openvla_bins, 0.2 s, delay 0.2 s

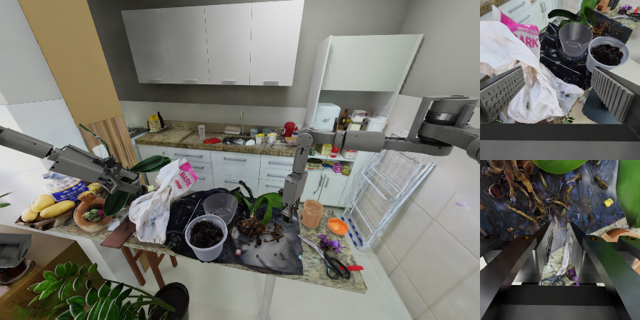R 192 226 649, -1 88 47, 67 -34 66, 18. L -354 79 556, 60 46 66, 51 41 -75, 79. Base. Camera 594, 1 -88 -47

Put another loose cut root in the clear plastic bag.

130 135 132 128 128 128 63 128 128 128 128 128 128 255 128 128 128
